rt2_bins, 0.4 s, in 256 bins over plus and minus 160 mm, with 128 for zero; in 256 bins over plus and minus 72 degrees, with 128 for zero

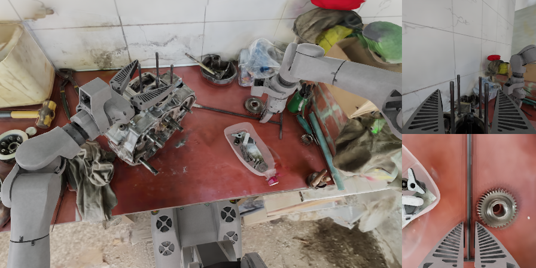R 565 -272 18, 0 0 -100, 94 -34 0, 21. L 565 144 312, 69 -71 -9, -72 -70 0, 119. Camera 109 116 830, 45 -13 -88, -15 -99 8

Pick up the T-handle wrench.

0 128 128 127 128 128 128 209 128 128 128 128 128 128 0
